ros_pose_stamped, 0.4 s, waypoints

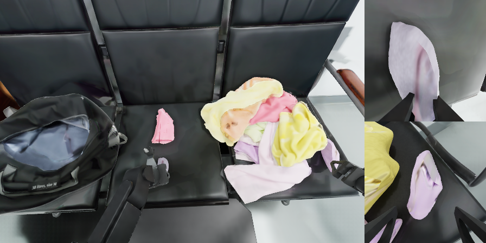R 369 -568 94, 66 -21 -72, -47 -86 -18, 82. L 362 91 35, 20 -40 -89, 14 -89 43, 16. Base. Camera 219 24 695, 51 0 -86, 0 -100 0
right_pose: {position: {x: 0.3687, y: -0.5679, z: 0.0943}, orientation: {x: 0.889, y: -0.260, z: 0.376, w: 0.010}}
right_gripper: {position: 0.0823}
left_pose: {position: {x: 0.3619, y: 0.0913, z: 0.0347}, orientation: {x: 0.969, y: 0.092, z: 0.083, w: 0.215}}
left_gripper: {position: 0.0160}
base: {forward: 0.0000, left: 0.0000, turn_left: 0.000}

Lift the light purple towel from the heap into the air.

right_pose: {position: {x: 0.4029, y: -0.5769, z: 0.0583}, orientation: {x: 0.890, y: -0.268, z: 0.368, w: 0.008}}
right_gripper: {position: 0.0836}
left_pose: {position: {x: 0.3619, y: 0.0913, z: 0.0347}, orientation: {x: 0.969, y: 0.091, z: 0.084, w: 0.212}}
left_gripper: {position: 0.0000}
base: {forward: -0.0010, left: 0.0002, turn_left: 0.000}
